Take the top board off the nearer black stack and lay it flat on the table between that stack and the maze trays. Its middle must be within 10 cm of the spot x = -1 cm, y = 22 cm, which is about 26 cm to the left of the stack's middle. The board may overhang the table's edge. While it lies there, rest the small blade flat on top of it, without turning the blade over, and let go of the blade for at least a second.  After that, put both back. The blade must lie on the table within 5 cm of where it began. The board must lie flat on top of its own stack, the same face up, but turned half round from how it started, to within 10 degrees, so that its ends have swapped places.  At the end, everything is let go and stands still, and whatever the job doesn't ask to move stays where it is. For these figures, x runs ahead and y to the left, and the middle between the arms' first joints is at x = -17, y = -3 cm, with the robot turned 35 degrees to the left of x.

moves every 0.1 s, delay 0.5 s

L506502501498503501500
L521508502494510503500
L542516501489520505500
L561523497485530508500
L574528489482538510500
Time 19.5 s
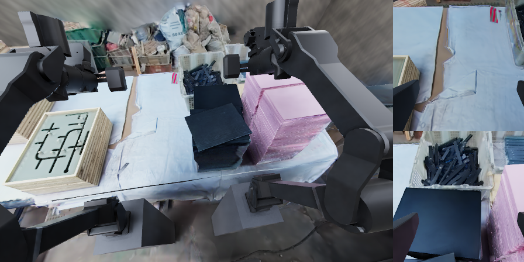C554 R541572368489561578599499515087 L426576350486564576599503515086

L581529478481543512500
L580528468481545513500
L575525460482546513500
L564521456484543511500
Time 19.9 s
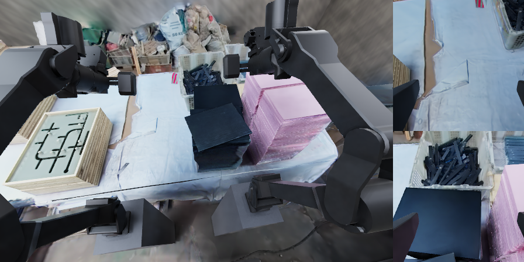C554 R541572368489561578599499515087 L438581351497572570600508496086

L551517457487537510500
L536512465491528508500
L521507477494517505500
L508502491498507501500
